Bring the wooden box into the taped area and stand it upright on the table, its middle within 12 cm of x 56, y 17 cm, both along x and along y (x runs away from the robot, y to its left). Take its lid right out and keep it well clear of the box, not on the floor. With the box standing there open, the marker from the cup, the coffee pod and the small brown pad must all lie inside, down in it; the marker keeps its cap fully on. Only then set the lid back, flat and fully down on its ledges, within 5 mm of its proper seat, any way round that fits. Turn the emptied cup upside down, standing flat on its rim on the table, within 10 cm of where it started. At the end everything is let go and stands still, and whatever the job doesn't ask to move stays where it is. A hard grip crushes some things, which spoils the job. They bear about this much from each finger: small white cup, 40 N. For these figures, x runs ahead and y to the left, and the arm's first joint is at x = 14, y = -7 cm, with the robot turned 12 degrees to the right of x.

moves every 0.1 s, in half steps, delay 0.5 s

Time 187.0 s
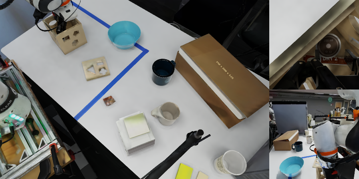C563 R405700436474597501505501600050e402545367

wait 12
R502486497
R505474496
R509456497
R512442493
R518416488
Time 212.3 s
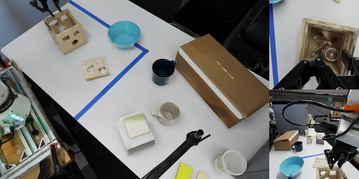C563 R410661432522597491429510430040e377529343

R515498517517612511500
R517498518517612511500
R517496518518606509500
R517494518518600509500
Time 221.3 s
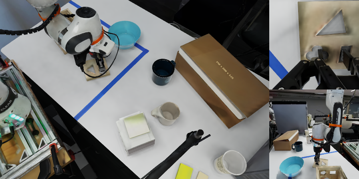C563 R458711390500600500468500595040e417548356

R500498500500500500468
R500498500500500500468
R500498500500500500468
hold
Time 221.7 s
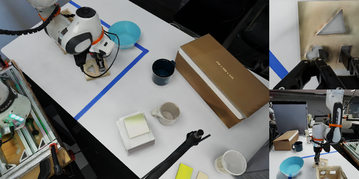C563 R458711390500600500468500595035e417548356

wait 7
R500482500
R500464500
R495422504501496503490
R487386506500494507490
R466350518503480514490
R452328526505466518490
R432326537506458521490
R420334545507456522490
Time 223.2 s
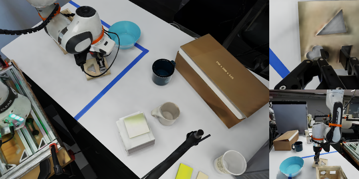C563 R459710390501600500468500595032e416546355

R406364562507462519490
R399390579505468518490
R388428601506478513490
R378456618504484512490
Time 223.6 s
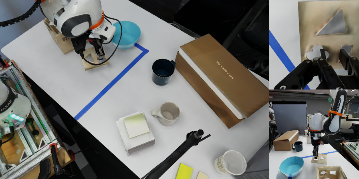C563 R457691396496600501460497592032e405537347

R370476630503492509490
R367486635502498508490
R380500627502500508490
R391512617501502510490
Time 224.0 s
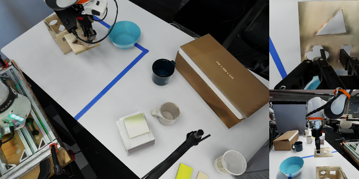C563 R446671405489599502445492583032e389530341

R420530591499502509490
R446542570500502507490
R470542549500500507490
R480538537
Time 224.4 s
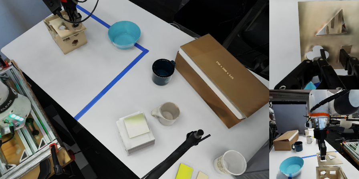C563 R428666423488599502441491580032e384530342

R488526528
R492516523
R492508519
R492506516
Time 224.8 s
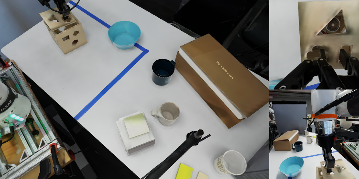C563 R416668435487599502441490580032e386531347

R493504514
R492506512
R494504508
R498504503
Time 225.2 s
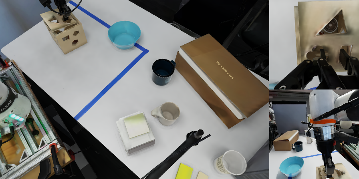C563 R415671437485599502441490580032e389533350

hold
hold
hold
hold
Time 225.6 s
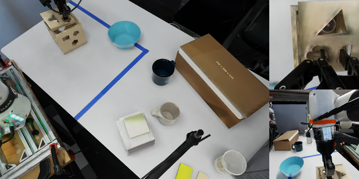C563 R414672439485599502441489580032e390533351

hold
hold
hold
hold
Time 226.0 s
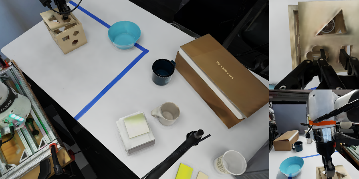C563 R414672439484599502441489580032e391534351

R500504500
R500512500
R500520500
R501526498
R499528497
R501526496
R502520497
R503514495
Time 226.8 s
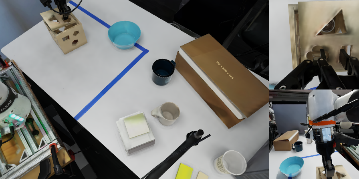C563 R414672439484599503442488580032e391534352

R504510493
R507506493
R512506486
R514504483
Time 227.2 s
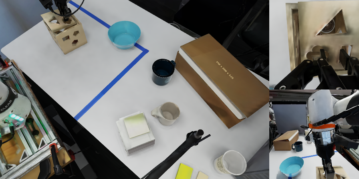C563 R414675440483599503442488580032e393535353

R518504481
R518504476
R518504481
R518504483
R518504491
